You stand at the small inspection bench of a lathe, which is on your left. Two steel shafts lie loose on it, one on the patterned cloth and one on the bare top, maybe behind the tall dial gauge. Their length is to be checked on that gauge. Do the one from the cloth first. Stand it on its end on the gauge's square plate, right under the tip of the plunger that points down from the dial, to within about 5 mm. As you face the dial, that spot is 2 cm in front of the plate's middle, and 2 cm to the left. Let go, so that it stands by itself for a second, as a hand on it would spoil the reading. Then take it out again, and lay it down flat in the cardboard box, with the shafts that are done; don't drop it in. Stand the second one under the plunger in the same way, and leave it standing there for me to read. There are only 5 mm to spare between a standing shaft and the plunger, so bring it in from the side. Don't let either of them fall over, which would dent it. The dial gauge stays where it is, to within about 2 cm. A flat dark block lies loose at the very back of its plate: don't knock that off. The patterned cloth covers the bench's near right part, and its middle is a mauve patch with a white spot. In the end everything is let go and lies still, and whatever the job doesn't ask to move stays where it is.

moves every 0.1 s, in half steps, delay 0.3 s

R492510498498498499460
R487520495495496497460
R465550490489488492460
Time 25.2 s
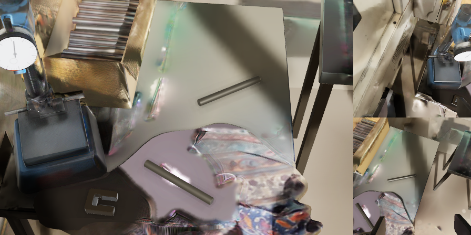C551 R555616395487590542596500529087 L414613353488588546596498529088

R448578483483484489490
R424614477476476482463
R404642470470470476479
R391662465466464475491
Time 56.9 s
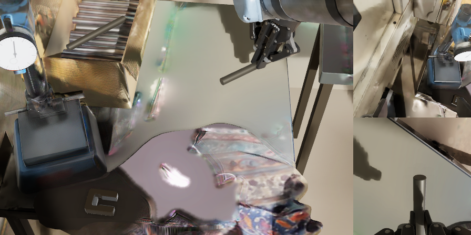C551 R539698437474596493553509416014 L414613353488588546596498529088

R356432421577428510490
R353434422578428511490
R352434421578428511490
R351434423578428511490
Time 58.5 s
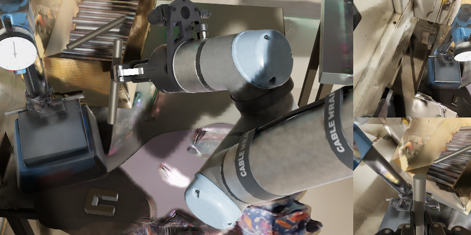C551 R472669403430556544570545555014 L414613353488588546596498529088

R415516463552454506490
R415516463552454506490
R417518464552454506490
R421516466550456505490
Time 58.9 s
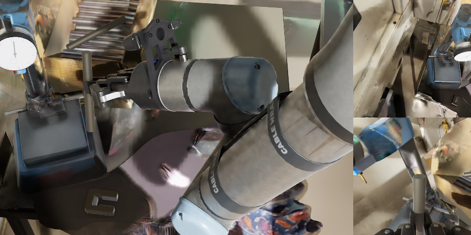C551 R461670398420545540556531577014 L414613353488588546596498529088

R427516467547458505490
R439514474538466505490
R452510479529474505490
R468506487519484503490
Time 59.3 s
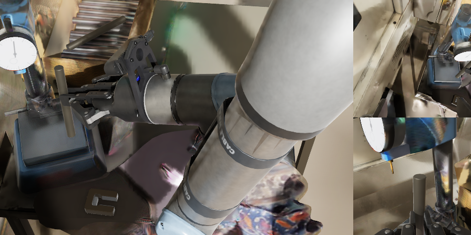C551 R451673394412535533539514591014 L414613353488588546596498529088

R482502492511490501490
R489500496506494501490
R494500499
R496498500
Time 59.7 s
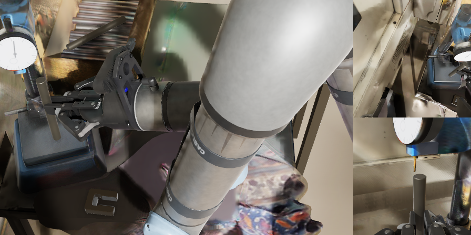C551 R445674391408530526527501596014 L414613353488588546596498529088

hold
hold
hold
hold
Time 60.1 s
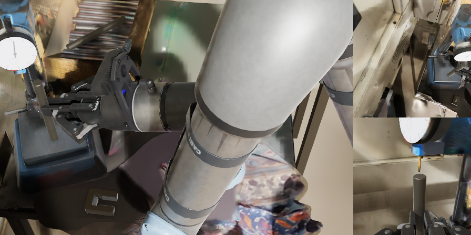C551 R444674390408529525526500597014 L414613353488588546596498529088

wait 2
R500508500
R499514502
R494516503
R488516505
R481510506
R476506507
R474504506
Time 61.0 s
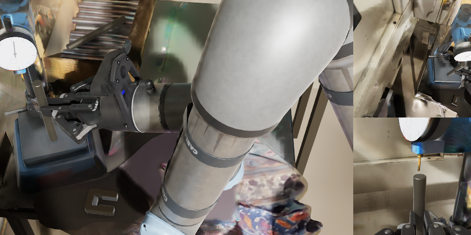C551 R444675391408529525526500597014 L414613353488588546596498529088

R474504506
R477502505
R482502504
R487504502
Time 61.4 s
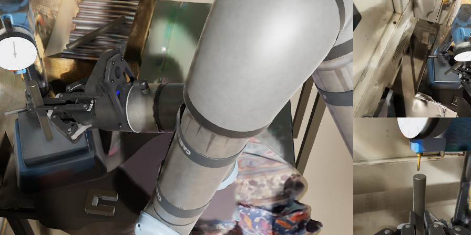C551 R441676392408529525526500597014 L414613353488588546596498529088

R493506501
R496508500
R498508499
R498506499
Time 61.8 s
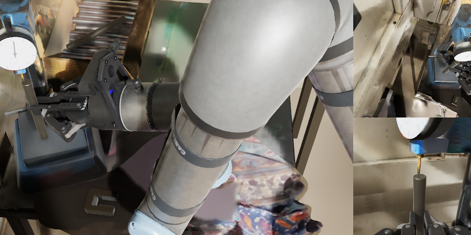C551 R439676392408529525526500597014 L414613353488588546596498529088

R498504499
hold
hold
hold
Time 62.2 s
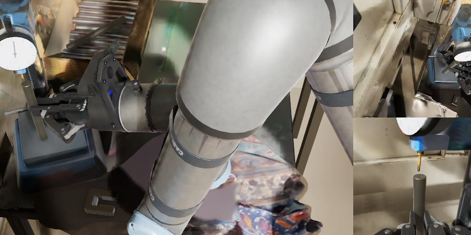C551 R439677393408529525526500597014 L414613353488588546596498529088

R500502500500500500525
R500502500500500500525
R500502500500500500525
R500502500500500500525
R500500500500500500518
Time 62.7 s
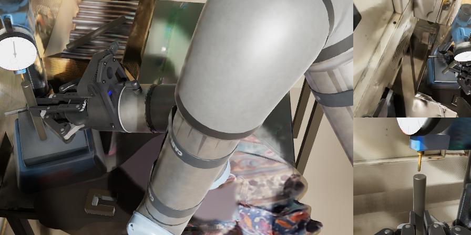C551 R438677392408529525526500597014 L414613353488588546596498529088

hold
hold
hold
hold
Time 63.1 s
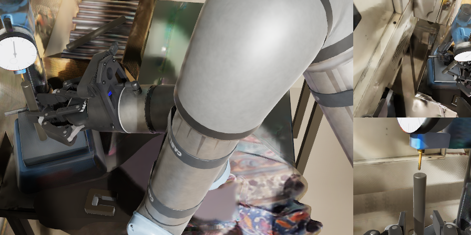C551 R438677392408529525526500597039 L414613353488588546596498529088

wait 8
R511500497
R522500494
R543496487
R564494483
R586484476
R602476472
R605470471
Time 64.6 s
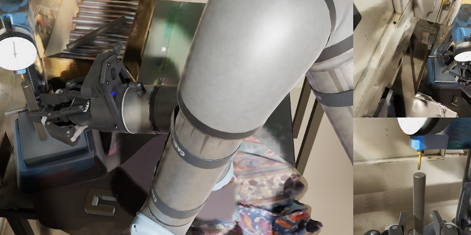C551 R441677392407529525526500597039 L414613353488588546596498529088

R602468472
R583474477
R565478481
R543486487
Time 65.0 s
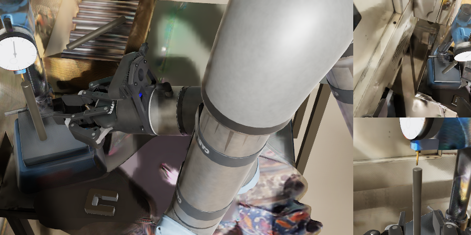C551 R452674389407529525526500597039 L414613353488588546596498529088

R525492491
R515498494
R508500498
R505500498
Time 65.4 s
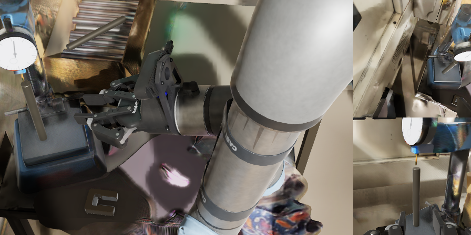C551 R460671386407529525526500597039 L414613353488588546596498529088

hold
hold
hold
hold
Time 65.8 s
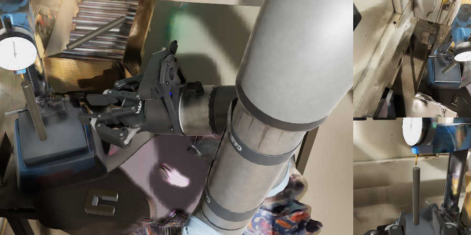C551 R461671386407529525526500597039 L414613353488588546596498529088

hold
hold
hold
hold
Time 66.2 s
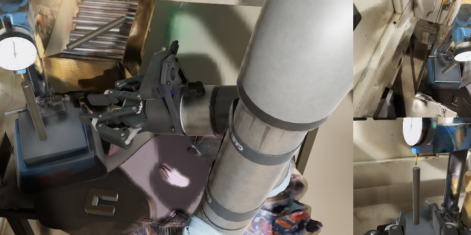C551 R462671386407529525526500597039 L414613353488588546596498529088

hold
hold
hold
hold
